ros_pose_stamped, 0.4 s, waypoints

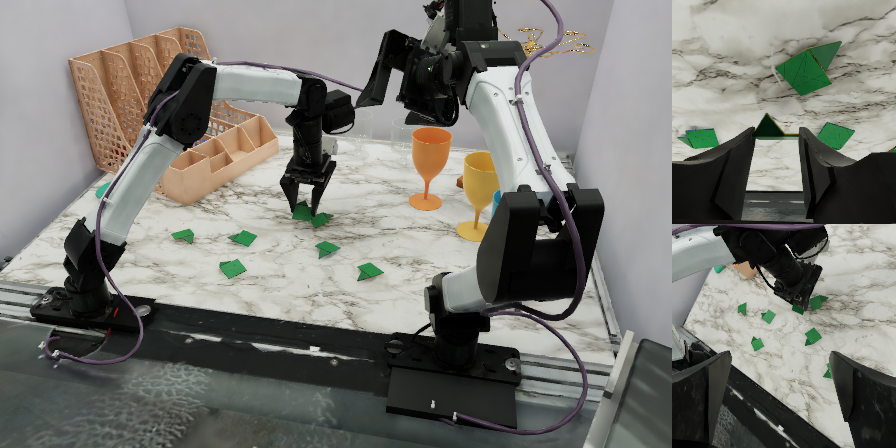R 206 -165 337, 69 61 -39, 45 -78 -44, 88. L 329 10 53, 7 1 -100, -6 -100 -2, 39. Camera -641 -243 687, 81 16 -56, 19 -98 0
right_pose: {position: {x: 0.2061, y: -0.1646, z: 0.3367}, orientation: {x: -0.828, y: -0.096, z: -0.452, w: 0.318}}
right_gripper: {position: 0.0880}
left_pose: {position: {x: 0.3286, y: 0.0096, z: 0.0531}, orientation: {x: -0.999, y: 0.032, z: -0.034, w: 0.007}}
left_gripper: {position: 0.0392}

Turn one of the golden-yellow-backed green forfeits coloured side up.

right_pose: {position: {x: 0.2061, y: -0.1646, z: 0.3368}, orientation: {x: -0.828, y: -0.096, z: -0.452, w: 0.318}}
left_pose: {position: {x: 0.3416, y: -0.0391, z: 0.0992}, orientation: {x: -0.930, y: 0.237, z: -0.269, w: -0.080}}
left_gripper: {position: 0.0344}
